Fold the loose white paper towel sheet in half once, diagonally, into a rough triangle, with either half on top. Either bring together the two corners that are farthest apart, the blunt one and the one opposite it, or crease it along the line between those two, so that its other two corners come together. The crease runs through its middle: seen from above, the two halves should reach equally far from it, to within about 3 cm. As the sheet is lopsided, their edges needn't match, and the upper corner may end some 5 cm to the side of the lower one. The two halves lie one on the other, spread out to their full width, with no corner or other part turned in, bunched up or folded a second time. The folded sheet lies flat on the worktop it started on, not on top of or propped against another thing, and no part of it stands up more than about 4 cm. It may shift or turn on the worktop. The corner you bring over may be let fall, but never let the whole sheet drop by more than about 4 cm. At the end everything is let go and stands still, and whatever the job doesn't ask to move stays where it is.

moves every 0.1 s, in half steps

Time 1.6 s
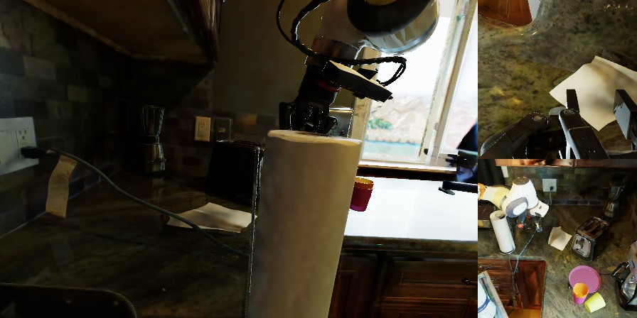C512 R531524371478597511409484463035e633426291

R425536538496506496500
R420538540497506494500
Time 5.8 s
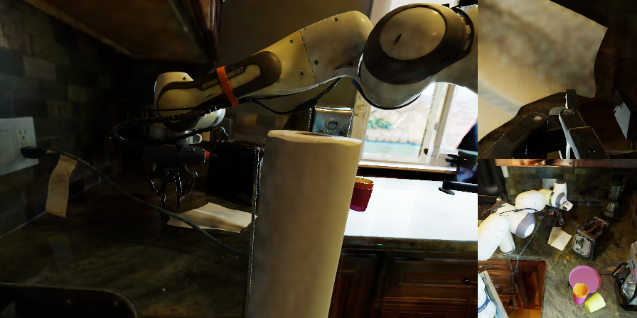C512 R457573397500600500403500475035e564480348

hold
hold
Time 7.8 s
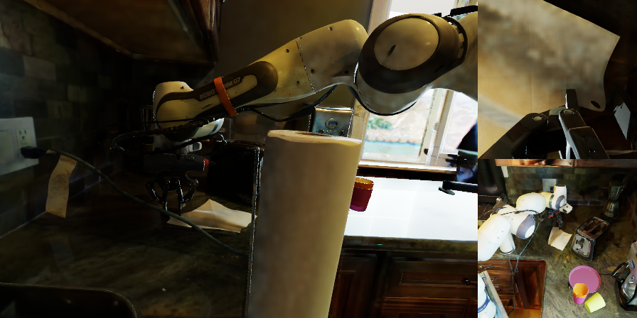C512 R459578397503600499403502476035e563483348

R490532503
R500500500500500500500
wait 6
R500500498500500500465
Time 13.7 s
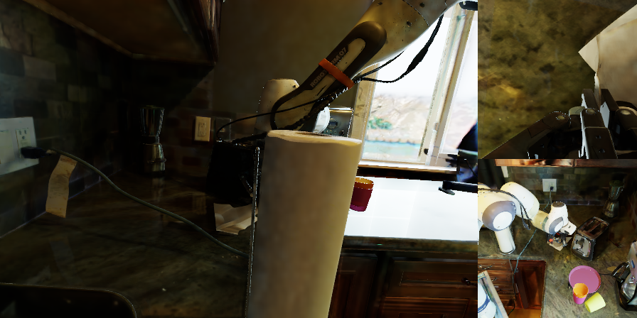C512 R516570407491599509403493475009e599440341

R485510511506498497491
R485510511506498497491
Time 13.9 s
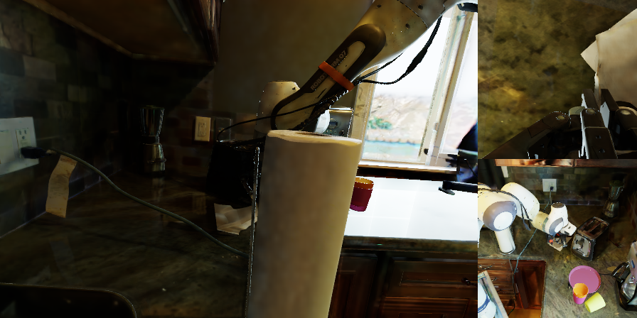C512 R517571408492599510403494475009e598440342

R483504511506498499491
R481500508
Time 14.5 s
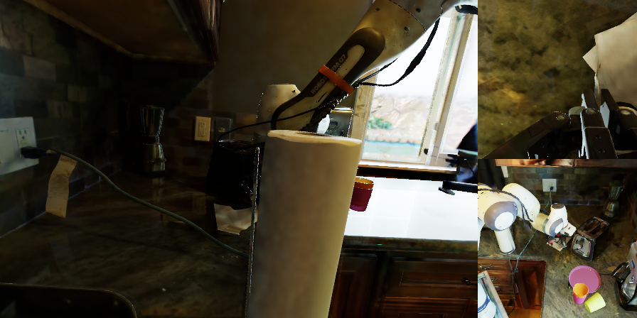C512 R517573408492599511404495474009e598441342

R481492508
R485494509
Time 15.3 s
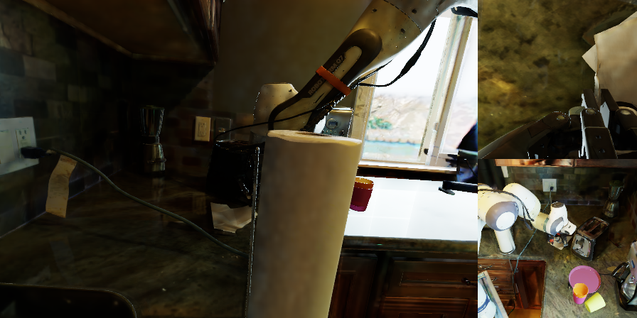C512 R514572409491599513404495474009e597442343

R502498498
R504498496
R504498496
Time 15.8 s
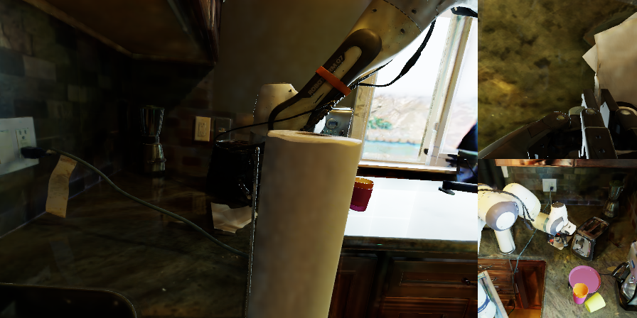C512 R515572409492599512404495474009e597442343

R502496498
R500496498
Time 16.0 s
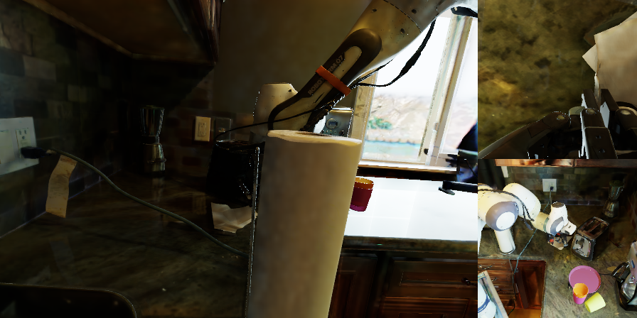C512 R515572409492599512404495474009e597442343

R500496498
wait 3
R502496500500500500540
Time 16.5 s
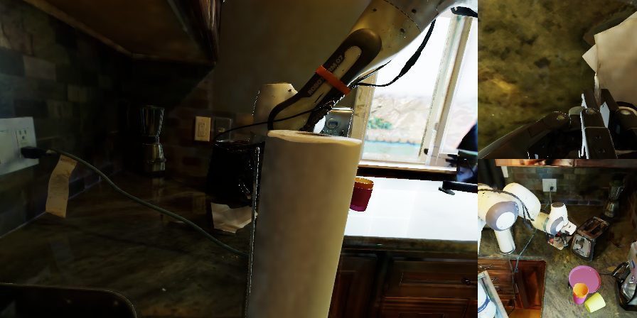C512 R515572409492599512404495474009e597442343

R500496500500500500540
R502450494500500500540
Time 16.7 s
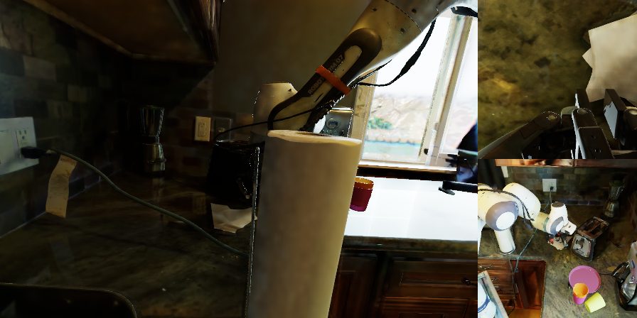C512 R515571409492599512404496474024e597441342

R507404489500500500540
R517368469500500500540
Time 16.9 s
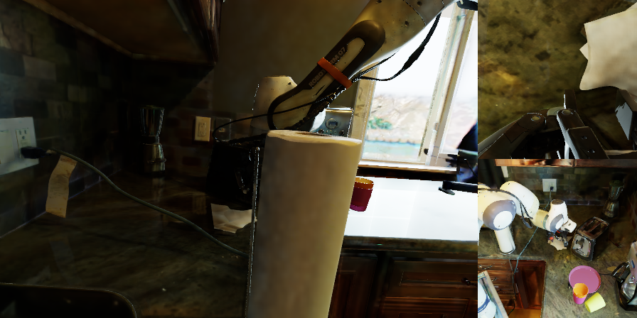C512 R515566409493599513403496475042e599439340

R526350452498498502540
R544358427498496502540
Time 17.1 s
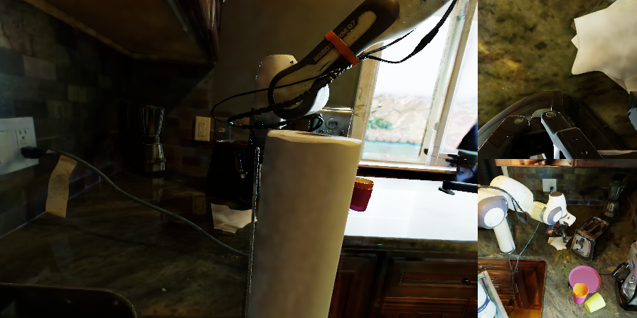C512 R515554406493599513403496475060e603435333

R560374409498496502533
R556424426498496502523
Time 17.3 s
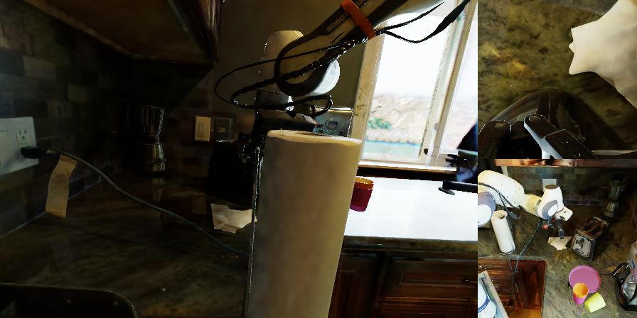C512 R517543400493599513403496475078e608431326

R544464451500498502514
R530496476498498502505
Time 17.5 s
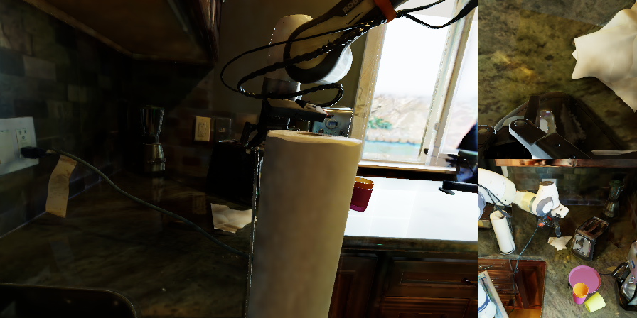C512 R520539397493599513403496475088e611428321

R519512490
R510514497
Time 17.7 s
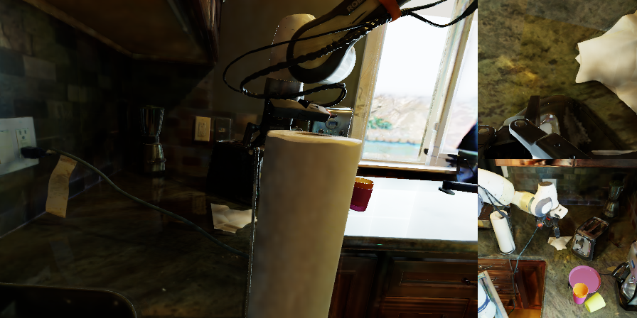C512 R521539396493599513403497475088e612428320

R506512500
R502506502
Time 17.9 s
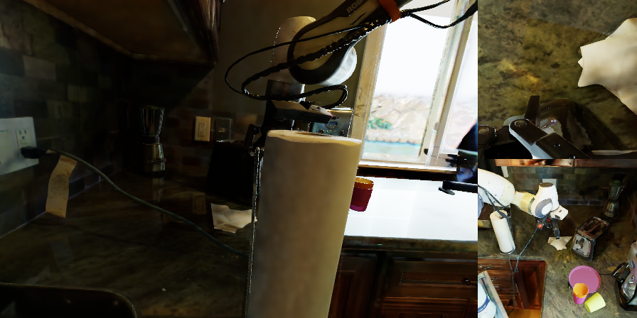C512 R523541396493599512403496475088e612428320

R498504502
R494502501
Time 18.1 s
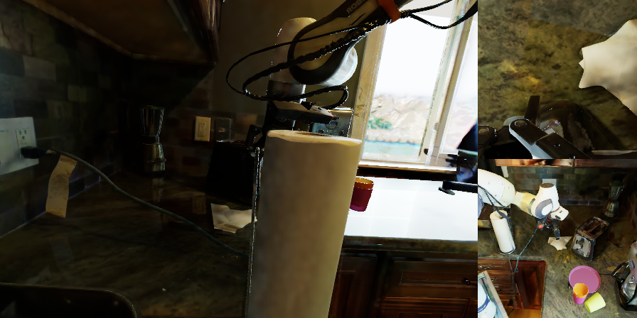C512 R523541396493599511403496474088e612428320

R492500501
R494500501
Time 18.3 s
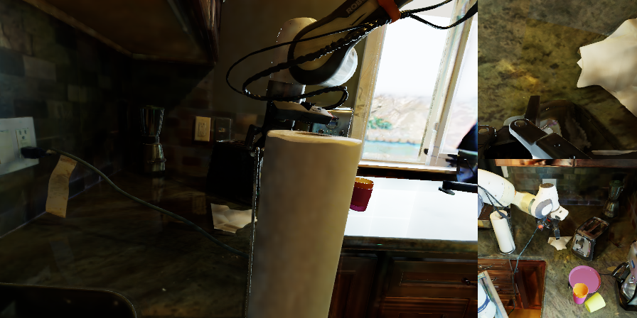C512 R522541396492599511404495474088e612428320

hold
hold
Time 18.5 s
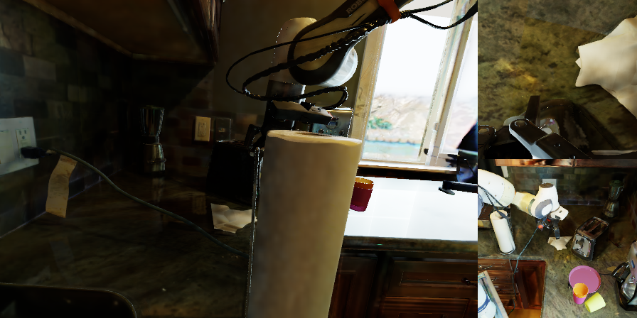C512 R522541396492599512404495474088e612428320

hold
hold
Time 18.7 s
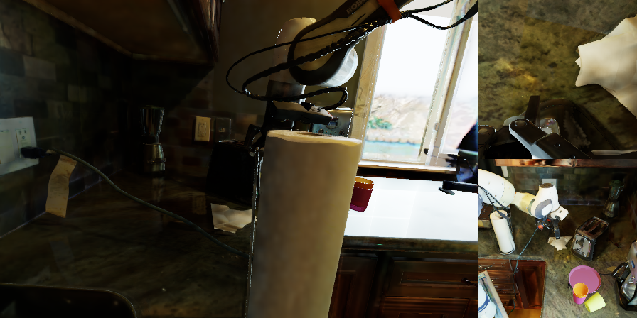C512 R522541396492599512404495474088e612428320

hold
hold
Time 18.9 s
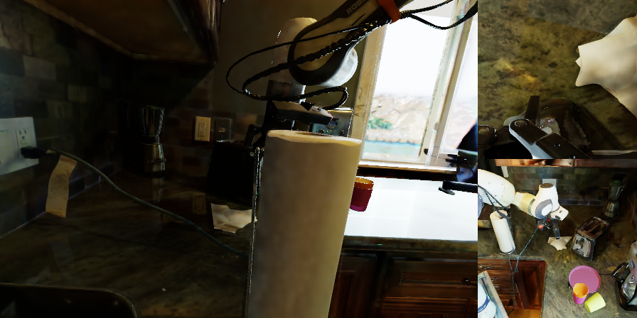C512 R522541396492599512404495474088e612428320

hold
hold
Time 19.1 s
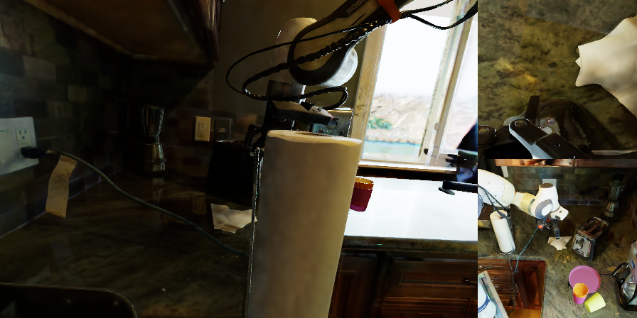C512 R522541396492599512404495474088e612428320

hold
hold
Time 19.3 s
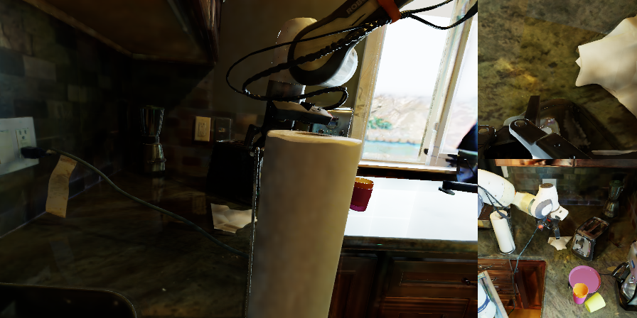C512 R522541396492599512404495474088e612428320

hold
hold
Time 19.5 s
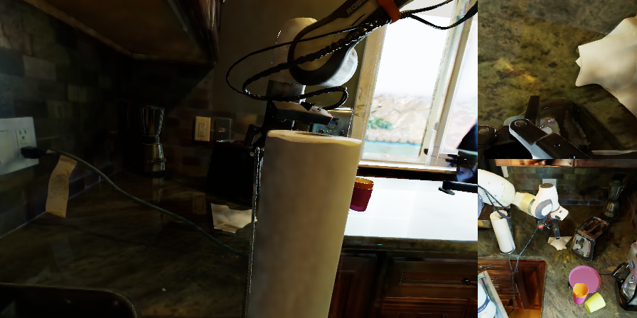C512 R522541396492599512404495474088e612428320

hold
hold
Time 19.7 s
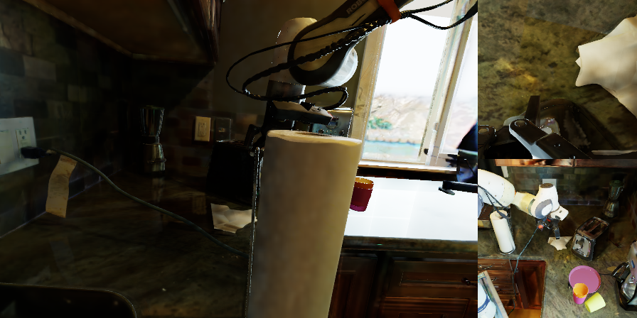C512 R522541396492599512404495474088e612428320

done
